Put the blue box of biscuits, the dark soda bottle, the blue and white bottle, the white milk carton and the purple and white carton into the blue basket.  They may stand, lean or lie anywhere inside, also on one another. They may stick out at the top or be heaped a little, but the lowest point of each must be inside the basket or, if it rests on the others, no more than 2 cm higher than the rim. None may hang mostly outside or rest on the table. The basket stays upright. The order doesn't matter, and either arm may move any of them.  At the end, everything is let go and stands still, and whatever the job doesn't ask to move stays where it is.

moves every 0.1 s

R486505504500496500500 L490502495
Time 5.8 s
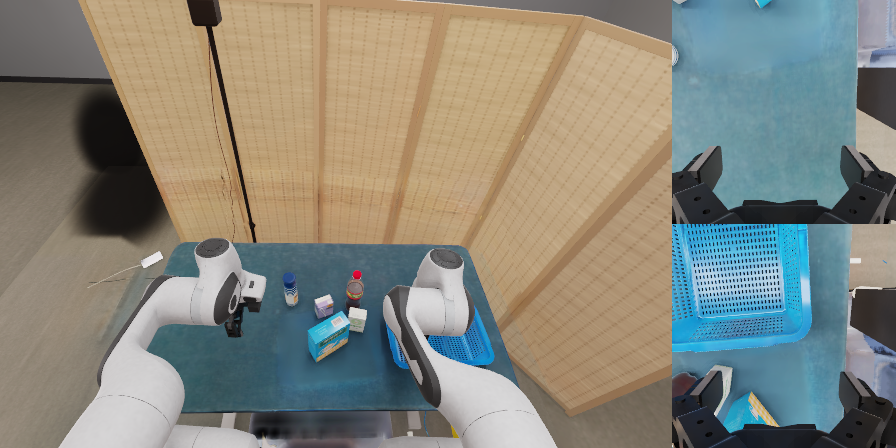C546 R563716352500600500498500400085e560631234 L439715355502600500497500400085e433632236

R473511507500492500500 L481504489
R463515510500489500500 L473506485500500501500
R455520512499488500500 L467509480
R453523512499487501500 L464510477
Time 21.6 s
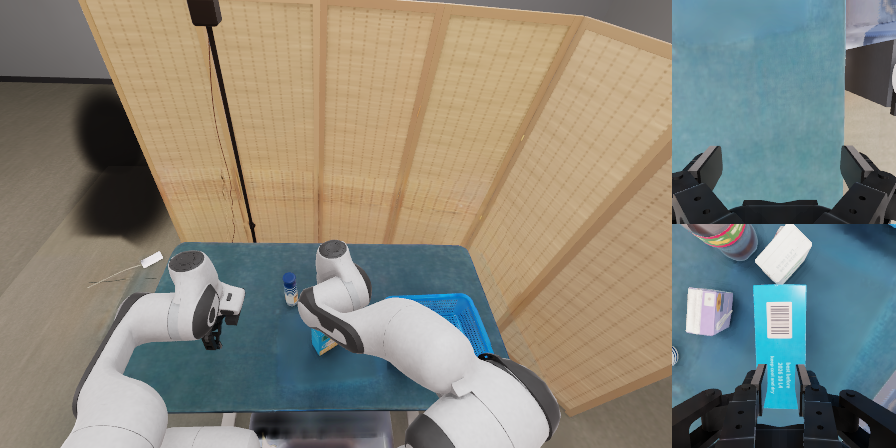C546 R505734372502600503553501415027e554623273 L426718347500600500497500400085e434636229

R500532501498498502540
R499528502498498502540
R499525502498498502540
R499523502499498502536
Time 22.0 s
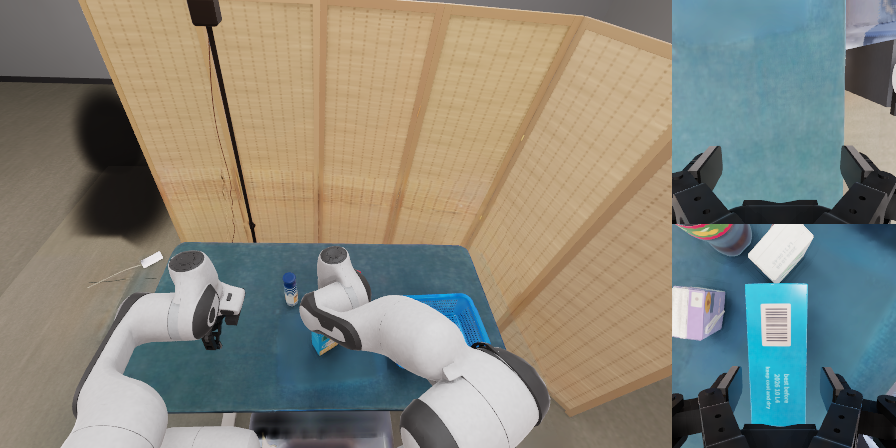C546 R505741372502600501553500415058e553624277 L426718347500600500497500400085e434636229

R499520502499498502527
R499518501499498502518
R499516501499498502509
R499515501499498502500
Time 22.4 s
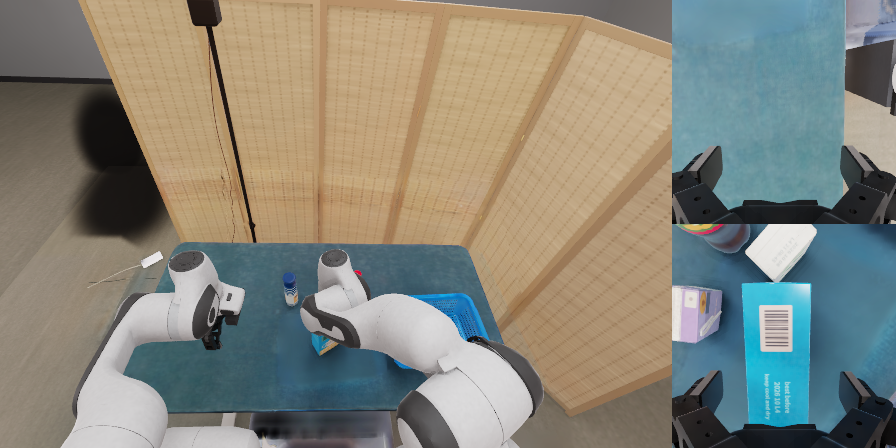C546 R505745372501600501553500415085e552624280 L426718347500600500497500400085e434636229

R499515501499498502500
R499514501499498502500
R499511501499498502500
R499509501
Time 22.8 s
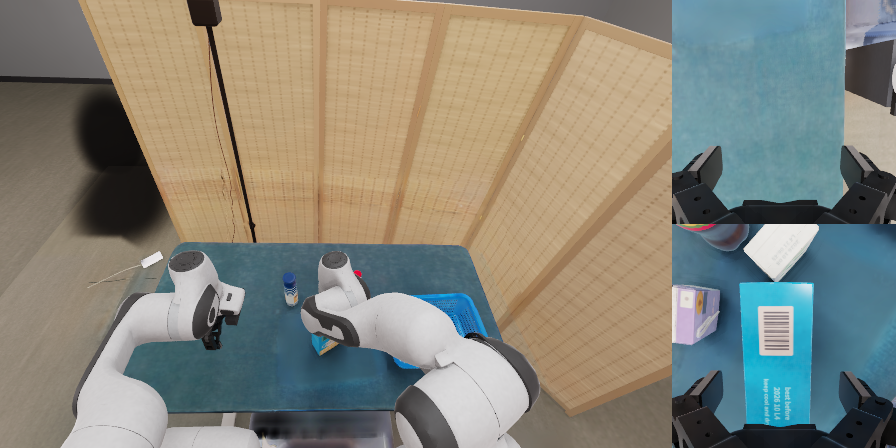C546 R505747372501600500553499415085e551624281 L426718347500600500497500400085e434636229

R499507501
R499506501
R499505501
R499505501
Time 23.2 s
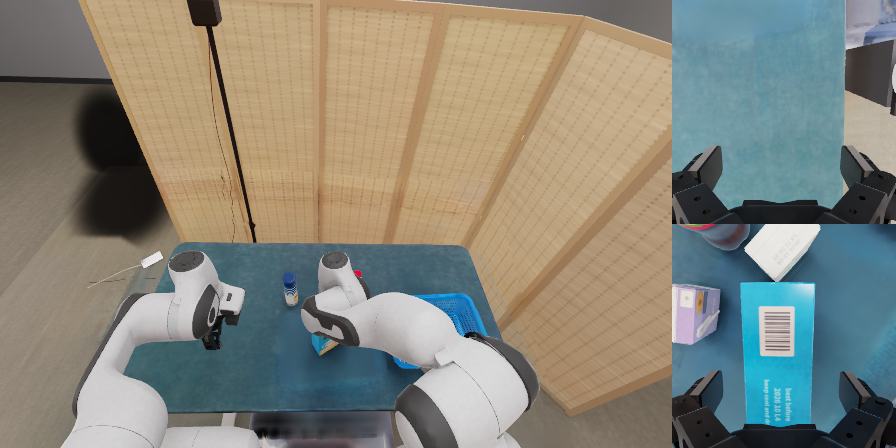C546 R505748372501600500554500416085e551624282 L426718347500600500497500400085e434636229

R499505501
R500504500
R500502500
hold
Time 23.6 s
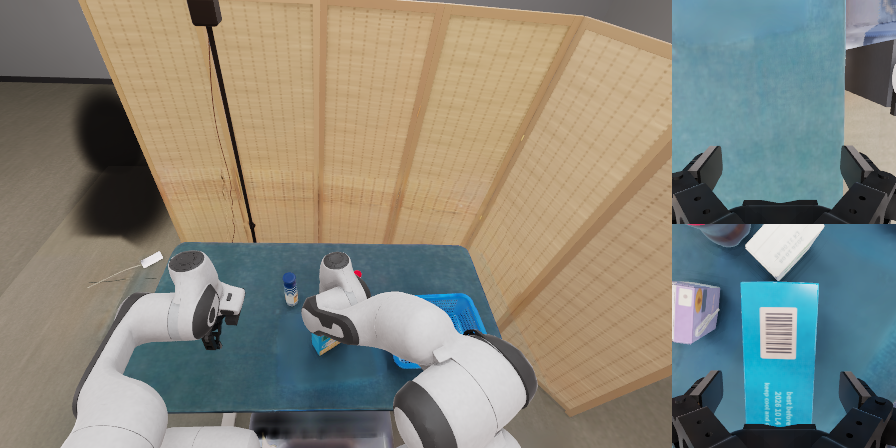C546 R505749373499600499555500416085e551625283 L426718347500600500497500400085e434636229

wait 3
R499505500
R499512501
R499518501
R499521500
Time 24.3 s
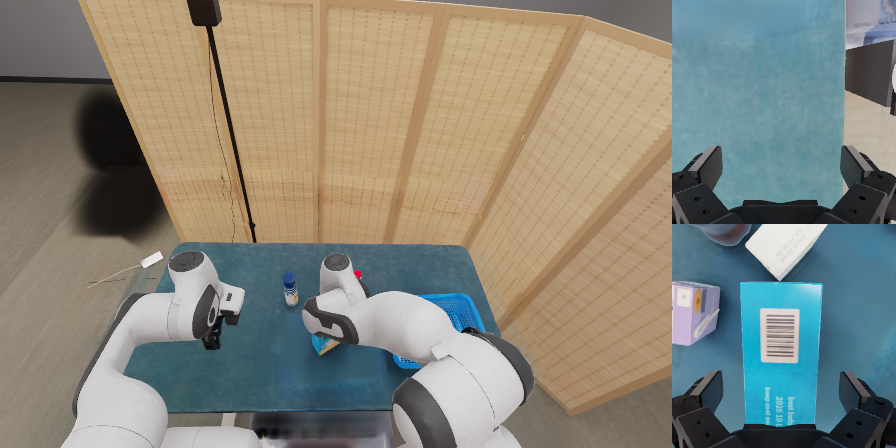C546 R505751373499600500555500416085e551625284 L426718347500600500497500400085e434636229

R500520500
R500517500
R500514501
R500510501
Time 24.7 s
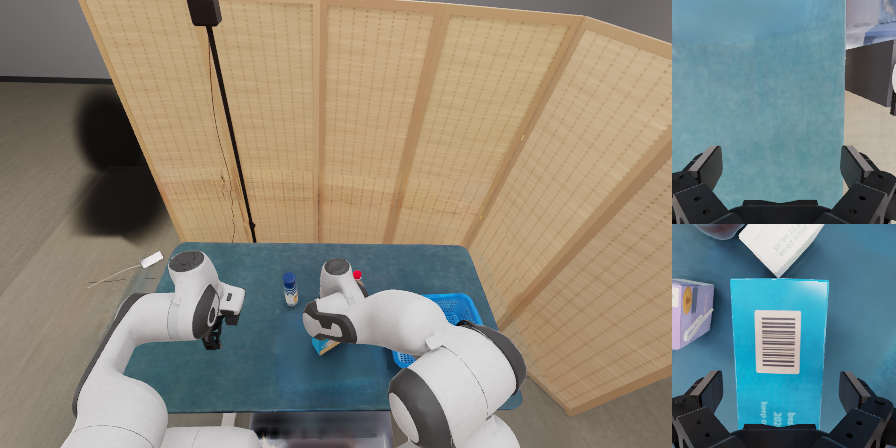C546 R505756373498600499555500416085e550626288 L426718347500600500497500400085e434636229

R501510501
R501510501
R501510501
R501507501501500498460
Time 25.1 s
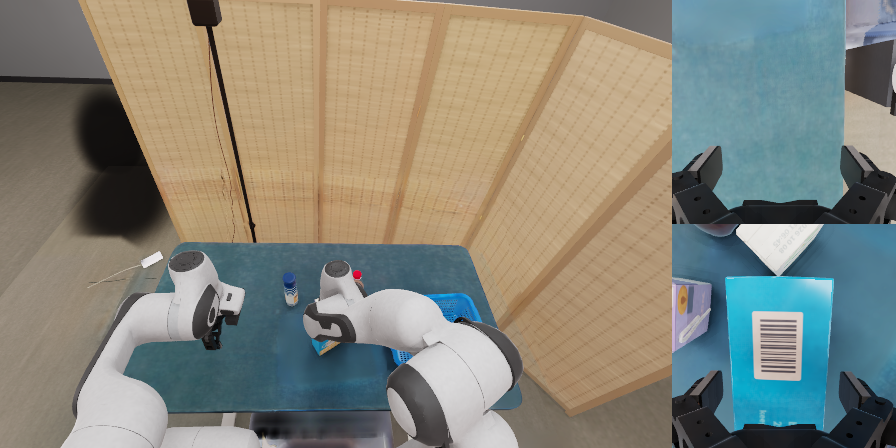C546 R504759372498600499554500416083e550626289 L426718347500600500497500400085e434636229

R502505501501500498460
R502503501501500498460
R502502501501500498460
R502501501501500498460
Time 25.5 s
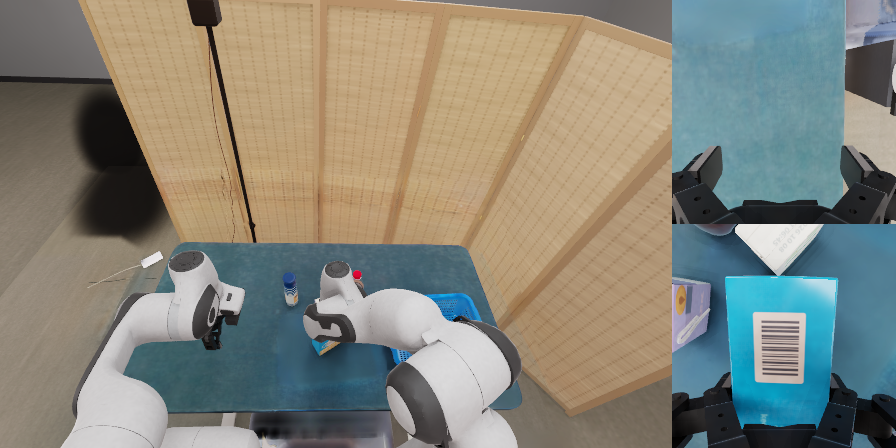C546 R504759372498600499554500416053e549626290 L426718347500600500497500400085e434636229

R502501501501500498460
R502501501501500498460
R502501501501500498460
R502502501501500498460
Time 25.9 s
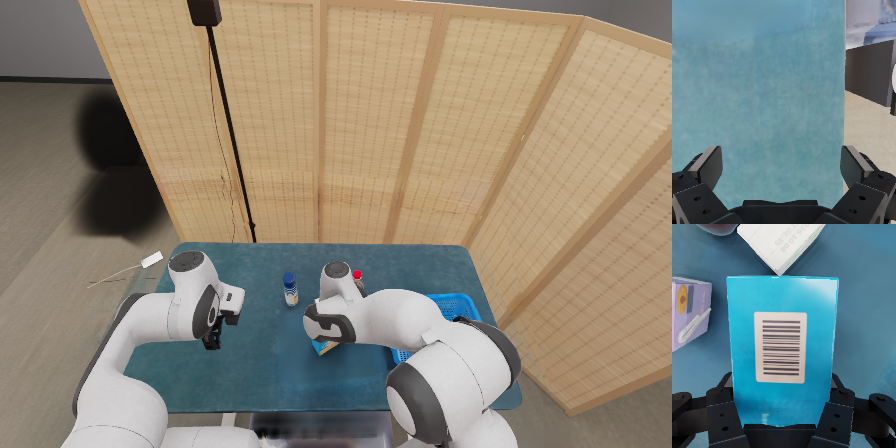C546 R504759373498600499555501417050e549626290 L426718347500600500497500400085e434636229

R502502501
R502502501
R503502501
R503502501
R503502501
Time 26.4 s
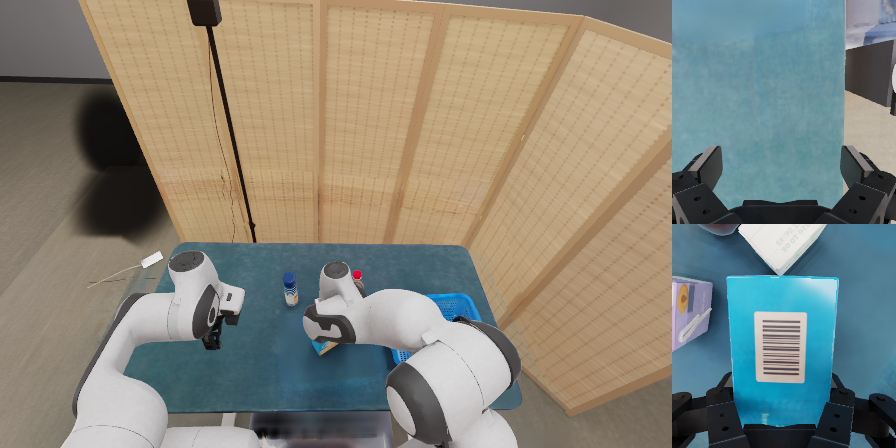C546 R504759373498600500556501417050e549626290 L426718347500600500497500400085e434636229

R503502501
R503502501
R503502501
R503502501
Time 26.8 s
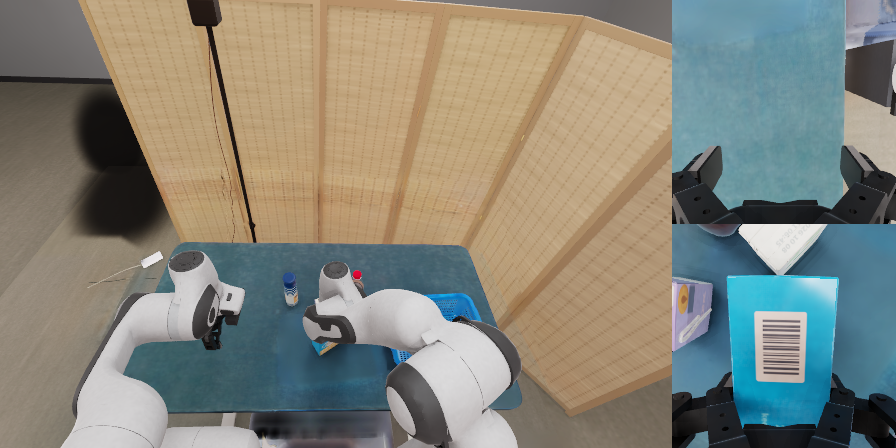C546 R504759373499600500555501417051e549626290 L426718347500600500497500400085e434636229

R502502501
R502502500
R502501500
hold
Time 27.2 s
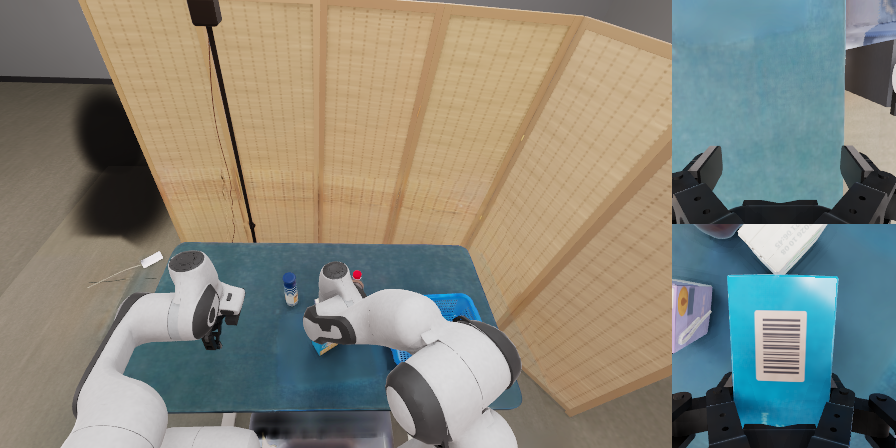C546 R504759373499600500555500417051e549626290 L426718347500600500497500400085e434636229

R501499500
R501496500
R501493500
R501490499
R500487499
R499484499
R498484498
R497484498
R497484497
R497484497
R497485497
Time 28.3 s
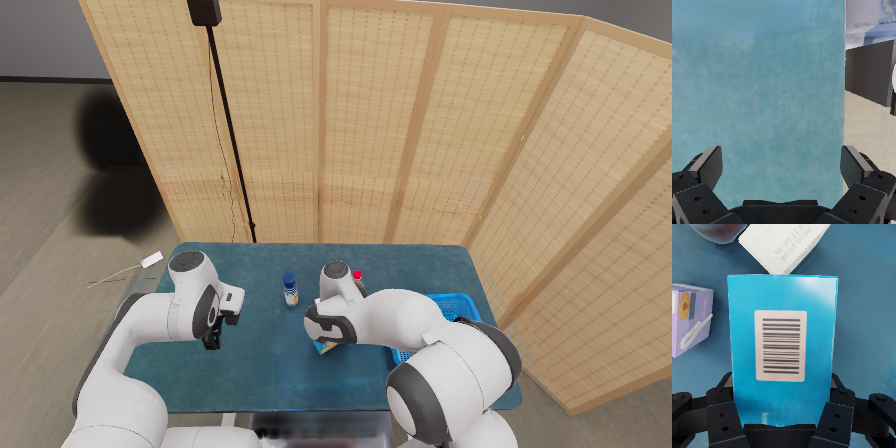C546 R505759373500600501555501416051e550626289 L426718347500600500497500400085e434636229

R497485497
R497486496
R497489497
R496494497
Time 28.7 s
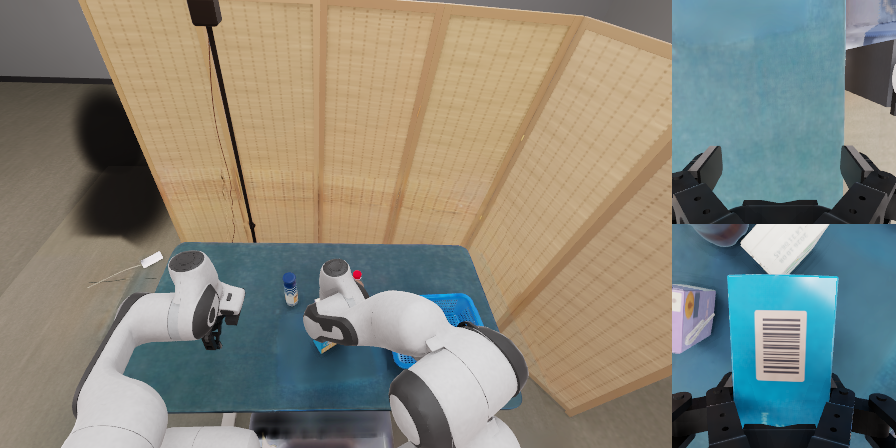C546 R505755373500600501555501417051e550625287 L426718347500600500497500400085e434636229

R496498498
R496502499
R497503500
R498503501
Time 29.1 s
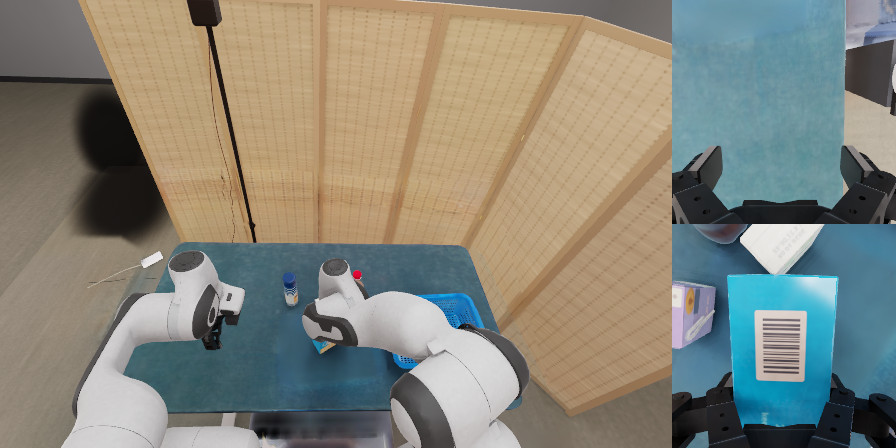C546 R505754372500600501555500416051e550625286 L426718347500600500497500400085e434636229

R499503501
R499503501
R499503501
R499503502
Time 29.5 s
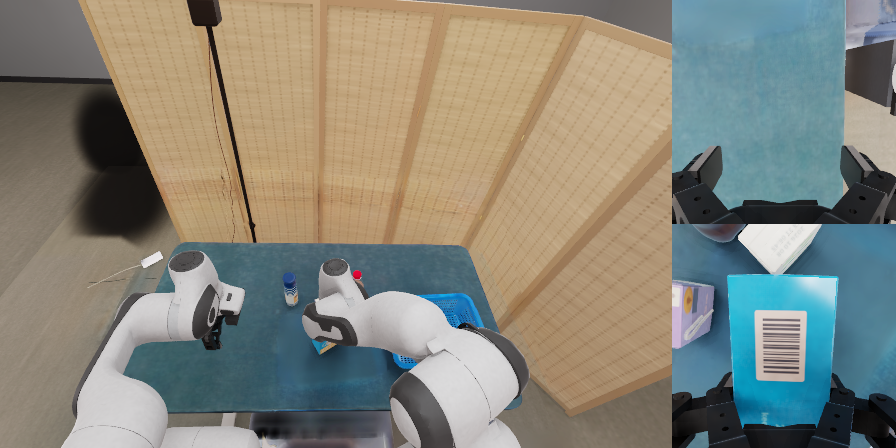C546 R505755372500600500554500416051e550625286 L426718347500600500497500400085e434636229

R499502502
R500501502
hold
hold
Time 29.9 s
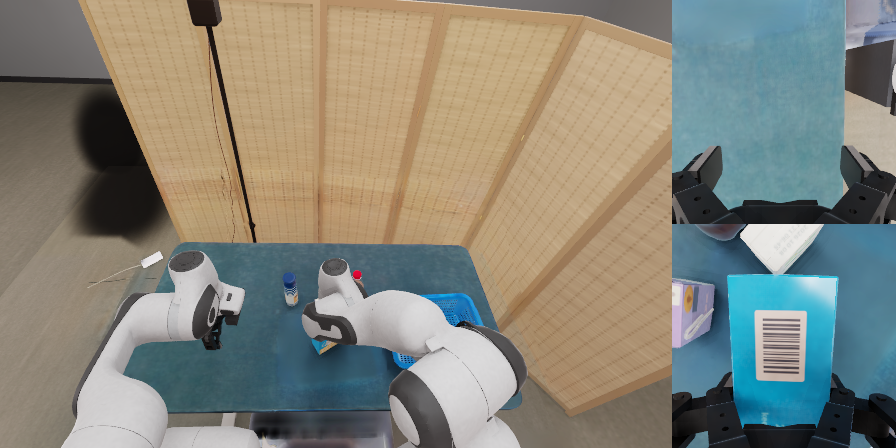C546 R504755372500600500555500416051e550625287 L426718347500600500497500400085e434636229

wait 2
R499494499
R498488498
R496478497
R496469494
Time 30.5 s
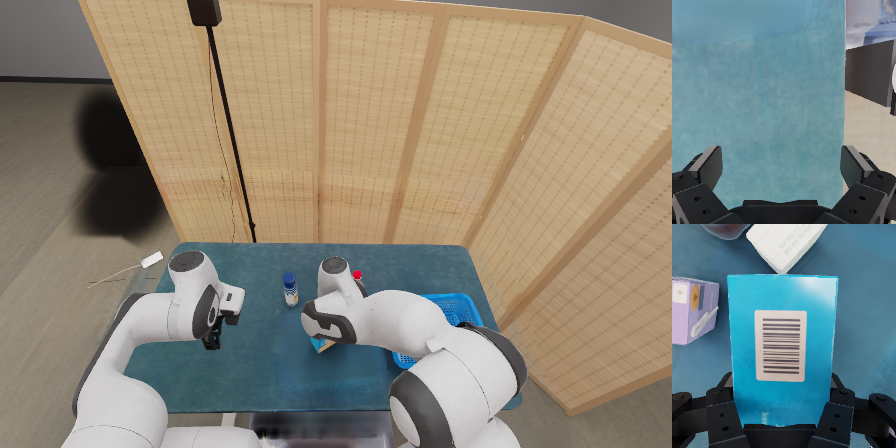C546 R503753373499600500555500416051e550625286 L426718347500600500497500400085e434636229

R496459493
R497452492
R499444492
R501439492
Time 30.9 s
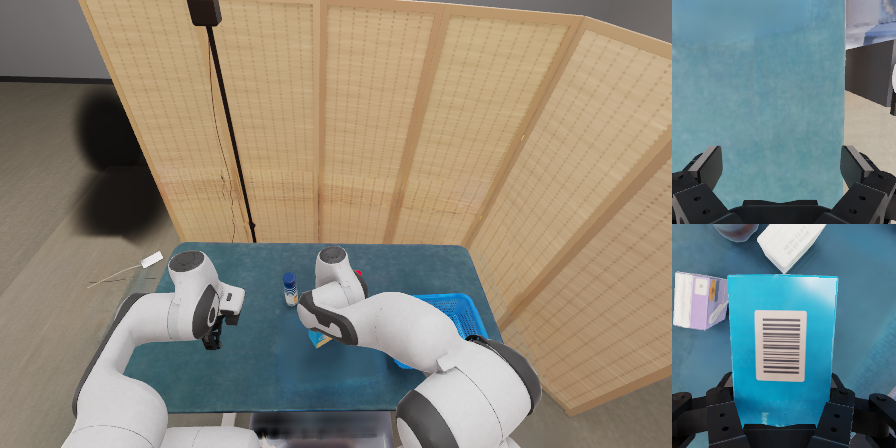C546 R502741373499600500555500416051e552624279 L426718347500600500497500400085e434636229

R510431493500501499490
R518426494
R531443495500503499490
R540462496500505499490
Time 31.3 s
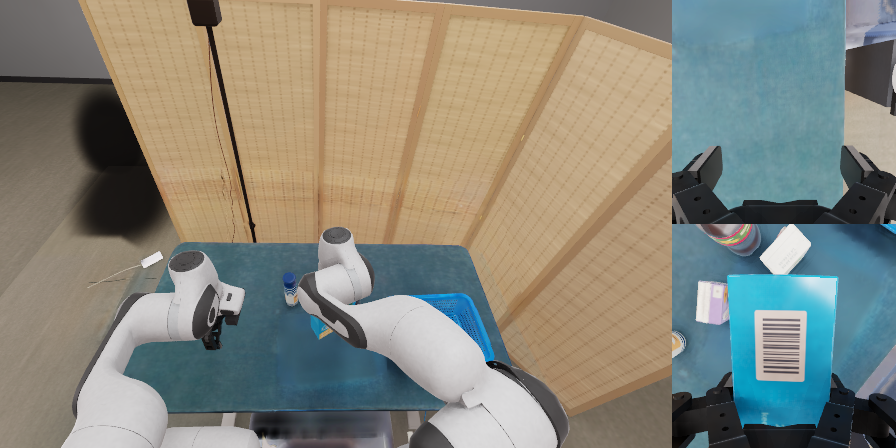C546 R505722372499600500554501416051e555623269 L426718347500600500497500400085e434636229

R547481495500506499490
R549491494499506499490
R552498492499506499490
R554501489500506499490
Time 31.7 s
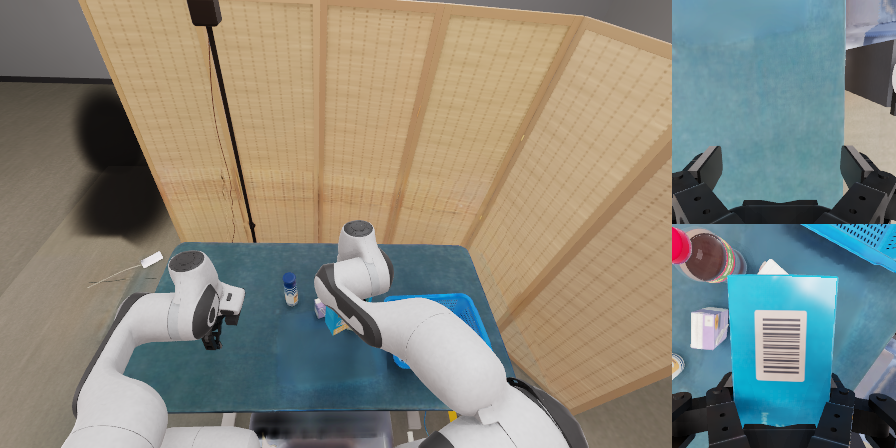C546 R518718373499600499549500413051e557623265 L426718347500600500497500400085e434636229

R555503488500507499490
R545502487501506499490
R545502487501506498490
R546502487501506498490
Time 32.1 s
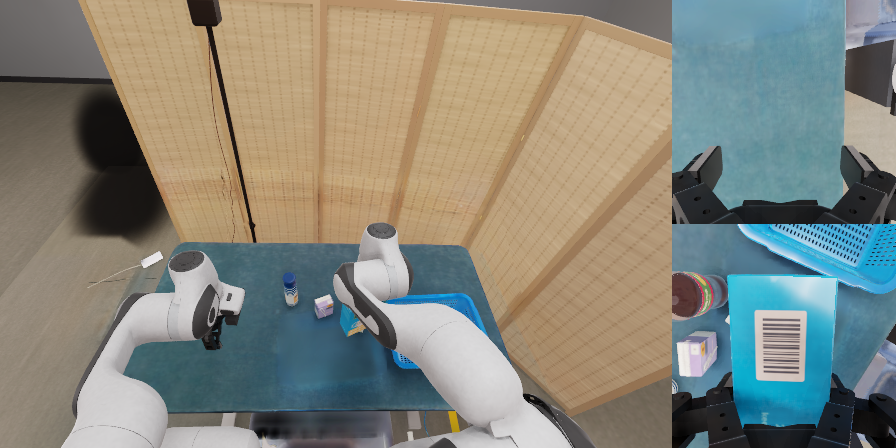C546 R531719372498600499543500410051e559623261 L426718347500600500497500400085e434636229

R552503488501506498490
R545503489501505497490
R547503489501505497490
R548503489502505497490
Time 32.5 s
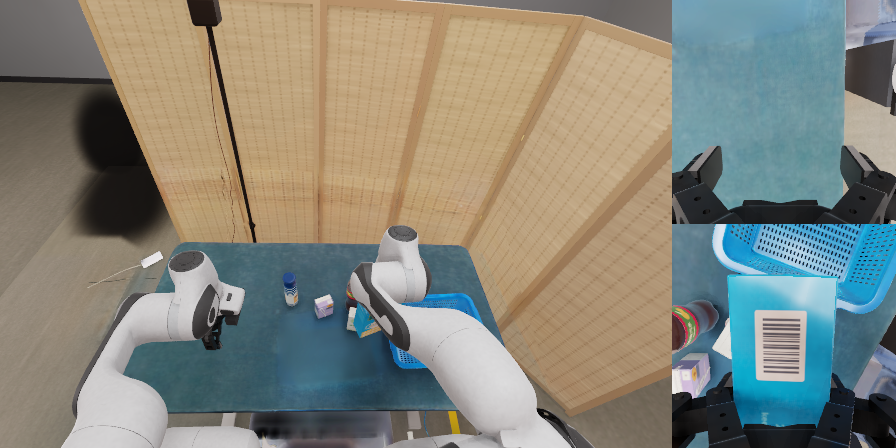C546 R542720371497600498538500407051e560624258 L426718347500600500497500400085e434636229

R553503489502506497490
R545503490502505497490
R546503490502505497490
R547504490502505496490
